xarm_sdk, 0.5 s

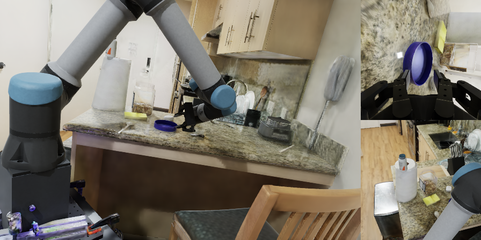R 585 17 64, 7 86 -50, 5 49 87, 40. Camera -202 -670 342, 73 63 -25, 68 -72 18
arm.set_servo_cartesian([585.1, 16.9, 64.3, 119.8, -0.3, 174.9])
arm.set_gripper_position(402)

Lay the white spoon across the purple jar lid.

arm.set_servo_cartesian([514.0, 82.4, 91.0, 146.1, 5.1, 192.2])
arm.set_gripper_position(517)
